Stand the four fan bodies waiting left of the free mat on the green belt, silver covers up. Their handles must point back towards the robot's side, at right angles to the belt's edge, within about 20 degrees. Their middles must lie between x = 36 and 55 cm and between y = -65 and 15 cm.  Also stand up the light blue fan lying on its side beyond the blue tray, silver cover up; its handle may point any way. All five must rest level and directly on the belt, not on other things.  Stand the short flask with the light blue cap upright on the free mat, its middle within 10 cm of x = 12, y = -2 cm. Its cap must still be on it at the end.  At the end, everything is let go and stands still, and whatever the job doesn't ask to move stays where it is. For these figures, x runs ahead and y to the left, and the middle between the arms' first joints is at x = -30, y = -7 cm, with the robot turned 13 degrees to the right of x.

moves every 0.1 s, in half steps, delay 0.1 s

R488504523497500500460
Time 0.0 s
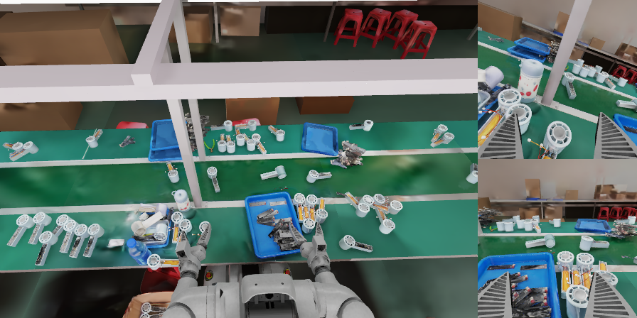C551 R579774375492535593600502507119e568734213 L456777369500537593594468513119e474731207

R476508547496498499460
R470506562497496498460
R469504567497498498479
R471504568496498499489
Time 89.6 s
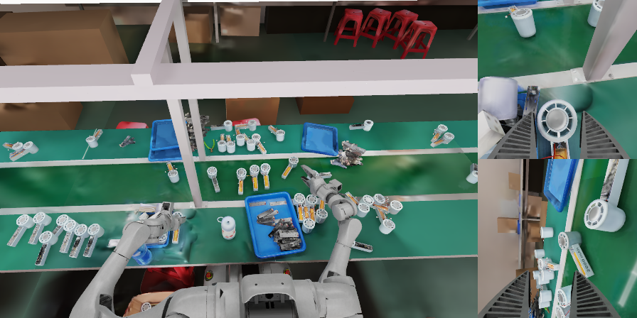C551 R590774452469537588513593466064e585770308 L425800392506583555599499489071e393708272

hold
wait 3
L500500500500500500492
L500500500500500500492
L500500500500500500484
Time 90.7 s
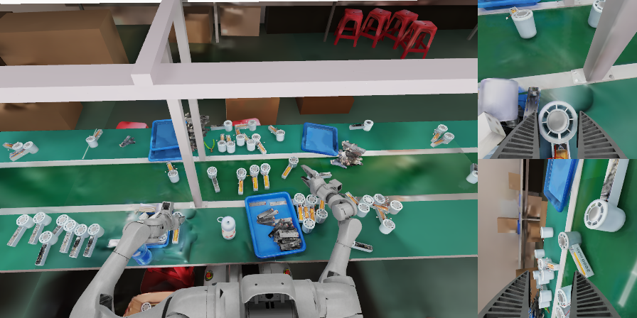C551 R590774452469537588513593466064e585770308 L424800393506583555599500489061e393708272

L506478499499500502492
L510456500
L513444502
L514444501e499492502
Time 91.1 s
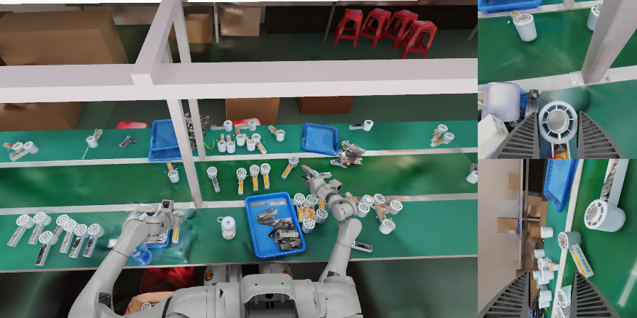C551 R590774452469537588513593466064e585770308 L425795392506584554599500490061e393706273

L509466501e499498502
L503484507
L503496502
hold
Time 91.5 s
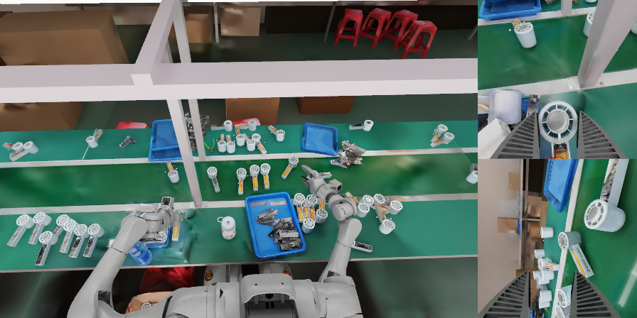C551 R590774452469537588513593466064e585770308 L427789392505584554599500489061e393705274

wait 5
L529500501
L556500501
L566500503
L565500505e502478536
L566498511e503470544
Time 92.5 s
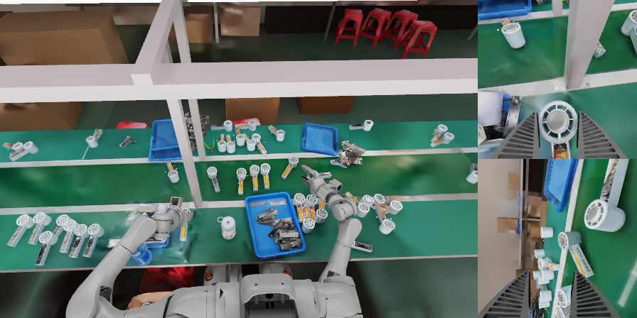C551 R590774452469537588513593466064e585770308 L438791392506584554599500490061e393701279

L566488521
L563484528
L562488527
L569464555509498501490e500542576
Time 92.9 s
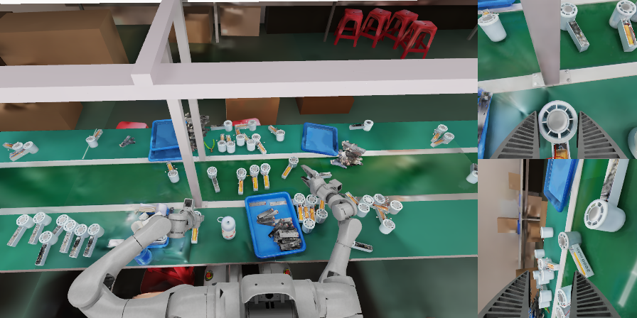C551 R590774452469537588513593466064e585770308 L450795391506586551599500490061e394696289

L574454565513500499490e502522583
L569450565513500499490e504494580
L572448574513500499490e509472590
L572448581512500501490e517452606
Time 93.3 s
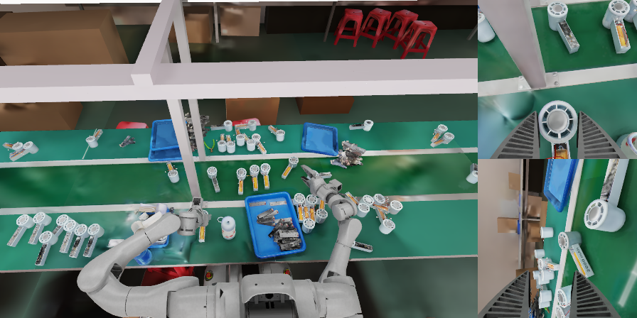C551 R590774452469537588513593466064e585770308 L459796394505586550600499490061e394699300

L570444597512500501490e531424628
L572444609512500504490e549406644
L563442622513498507490e559408641
L553442629513498509490e566414634
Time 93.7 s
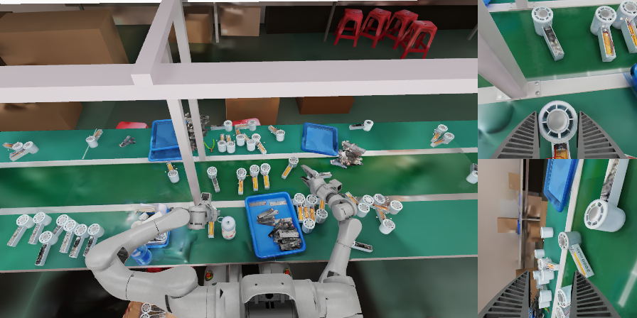C551 R590774452469537588513593466064e585770308 L470796400508586550599496491061e398694314

L542442634513498509490e569426616
L538444626514500505490e564446585
L540472592507502500490
L535492572
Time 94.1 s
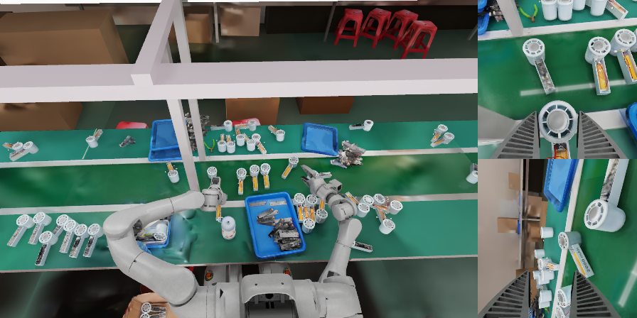C551 R590774452469537588513593466064e585770308 L478790421504584555600500492060e409684333

L530500568
L525502567
L521504567e555482544
L518506567e558480542
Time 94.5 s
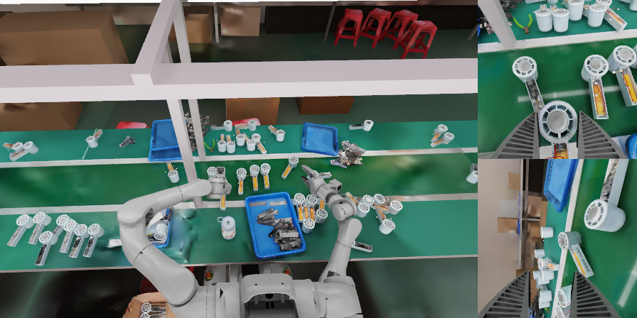C551 R590774452469537588513593466064e585770308 L482790435505584555600500492060e418683342

L516496578502498501490
L514500574
L513512568
L511514560
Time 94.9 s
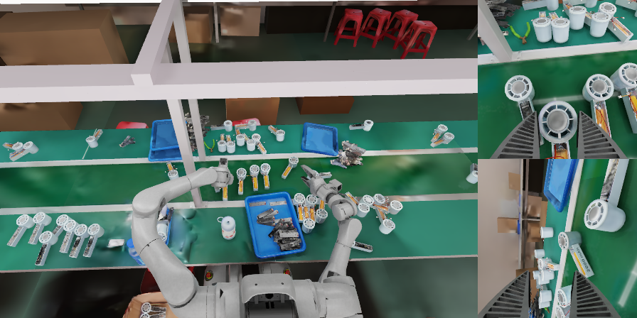C551 R590774452469537588513593466064e585770308 L485790450504583555600500493060e429680349

L508510537
L506518526
L505528523
L505530521
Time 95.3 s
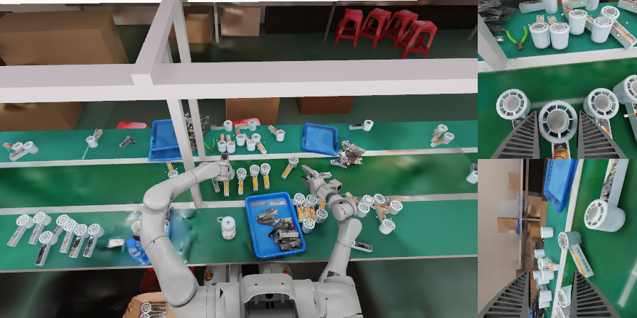C551 R590774452469537588513593466064e585770308 L486792458504583555600500493060e436682353

L502522511
L500522503
L500522500
L500522500
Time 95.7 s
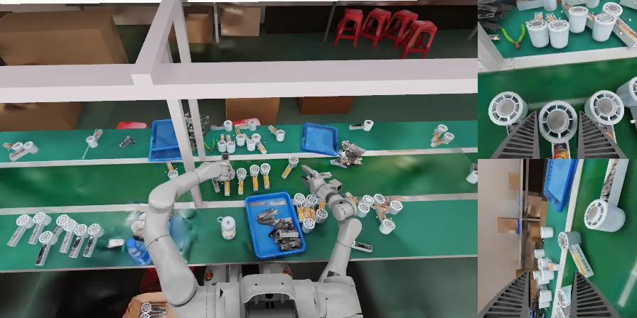C551 R590774452469537588513593466064e585770308 L486796460504583555600500493060e439684355

L500518503
L500516503
L500514500
L500516500
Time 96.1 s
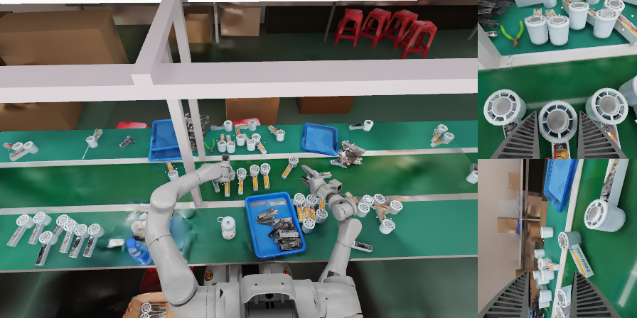C551 R590774452469537588513593466064e585770308 L486799461504583555600500493060e440685355

L500516500
L500510500
L499506502
L499504502
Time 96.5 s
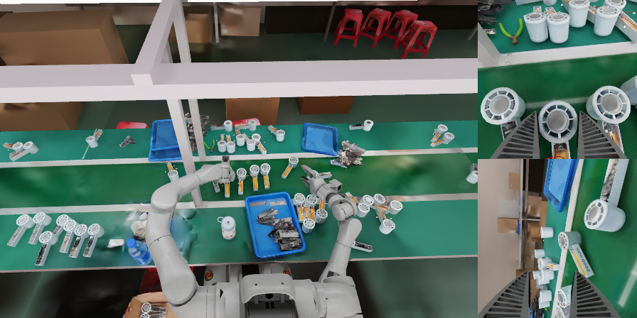C551 R590774452469537588513593466064e585770308 L486801460504584555600500493060e440686355

L500504500
L500504500
L500504500
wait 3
L500502500500500500514
L500502500500500500514
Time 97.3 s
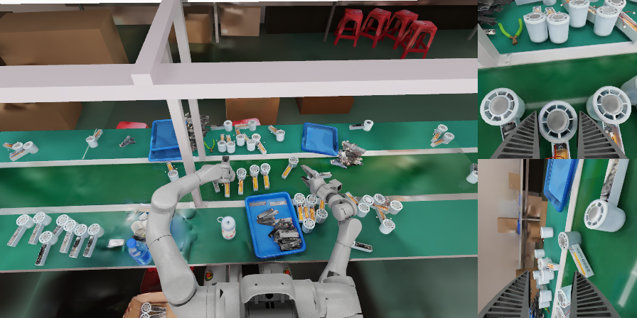C551 R590774452469537588513593466064e585770308 L486801461504583555600500493061e440687356

L500502500500500500511
hold
hold
hold
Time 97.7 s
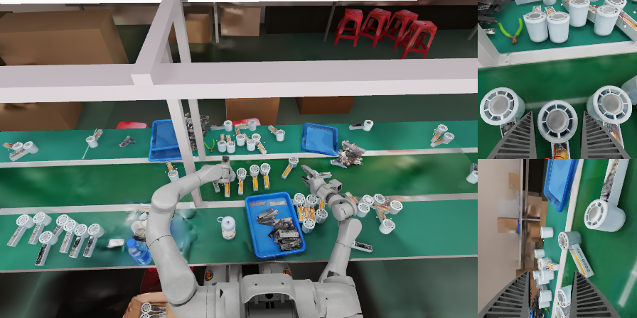C551 R590774452469537588513593466064e585770308 L486801461504583555600500493072e440686355

hold
L500476493
L501450486
L498434482
L498434479
L498438472
